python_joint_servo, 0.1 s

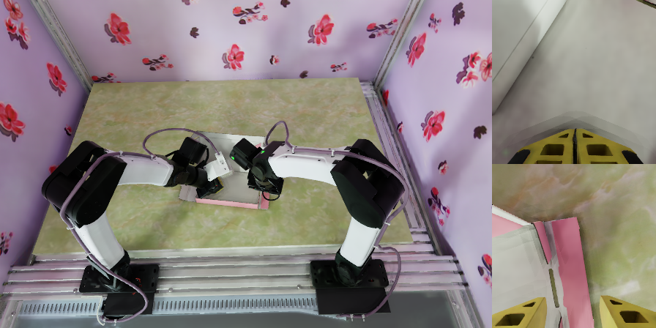R joints 47 99 60 -42 18 62, 262 -99 47, 32 -9 -94, -27 -96 0, 35. L joints -34 101 45 -3 20 31, 283 46 15, 22 -55 -80, -94 -35 -1, 0. Camera -181 -34 848, 54 0 -84, -2 -100 -1
right.servo_j([0.818, 1.722, 1.055, -0.736, 0.310, 1.084])
right.gripper.move(0.035)
left.servo_j([-0.594, 1.757, 0.790, -0.048, 0.346, 0.538])
left.gripper.move(0.000)

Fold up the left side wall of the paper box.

right.servo_j([0.803, 1.755, 1.035, -0.714, 0.232, 1.072])
left.servo_j([-0.596, 1.758, 0.785, -0.083, 0.328, 0.536])
